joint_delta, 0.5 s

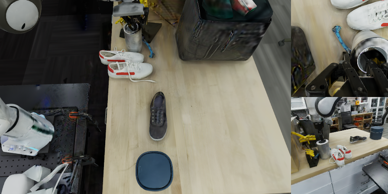R joints 36 30 13 -99 -23 132 -17, 488 490 161, 21 -5 -98, -96 21 -21, 31. Camera 481 -261 845, 2 46 -89, 100 -6 -1

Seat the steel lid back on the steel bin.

R502488503503505486503499
